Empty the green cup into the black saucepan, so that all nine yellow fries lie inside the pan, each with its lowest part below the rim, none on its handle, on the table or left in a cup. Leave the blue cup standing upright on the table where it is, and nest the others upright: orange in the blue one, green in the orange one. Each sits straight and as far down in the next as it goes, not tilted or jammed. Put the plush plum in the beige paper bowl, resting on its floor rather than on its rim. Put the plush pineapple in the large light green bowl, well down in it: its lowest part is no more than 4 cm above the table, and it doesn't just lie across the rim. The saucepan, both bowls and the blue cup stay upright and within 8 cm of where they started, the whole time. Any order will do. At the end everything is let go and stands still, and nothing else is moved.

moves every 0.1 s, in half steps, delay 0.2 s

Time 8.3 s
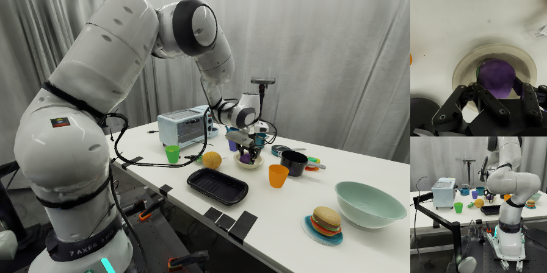C522 R554610444508599512435496576060e482479367

R513496496496498495521
R513496494496498495521
R511498495497500497514
R505498496497500497506
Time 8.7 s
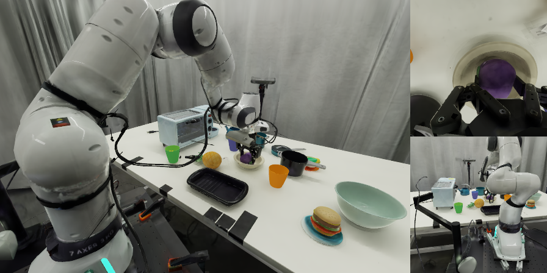C522 R555610444509599511434498575075e482479367

hold
hold
R497500503
hold
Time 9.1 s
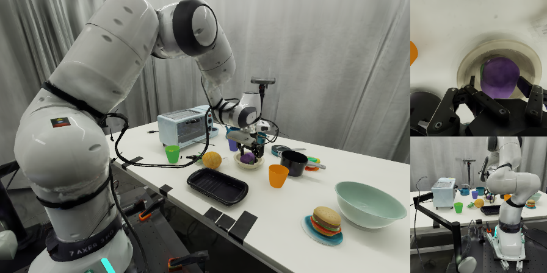C522 R556610443511599510433499574081e482479367

hold
hold
hold
hold
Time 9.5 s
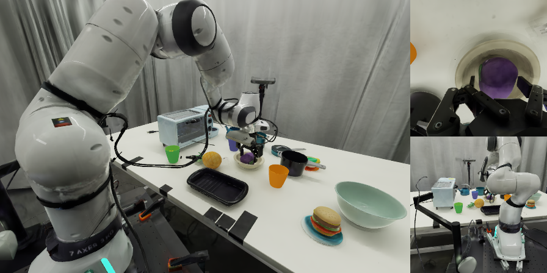C522 R556610444511599510434500575081e481479367

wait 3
R498478499
R498456499
R499432496501500502507
R497412488499502502507
R507396452497506505505
R518388418497512505500
